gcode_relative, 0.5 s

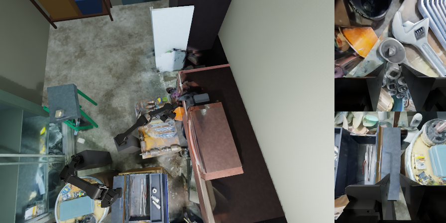R 373 39 287, 38 -16 -91, -33 -94 2, 20. L -89 695 32, 1 -3 -100, 45 -89 3, 37. Camera 292 529 1458, -28 12 -95, 41 91 0

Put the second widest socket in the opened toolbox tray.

T1 G91 G1 X0.0 Y0.0 Z0.0 A0.0 B0.0 C0.0 S20.2
T2 G91 G1 X-7.9 Y-3.8 Z0.5 A0.0 B0.0 C0.0 S38.7
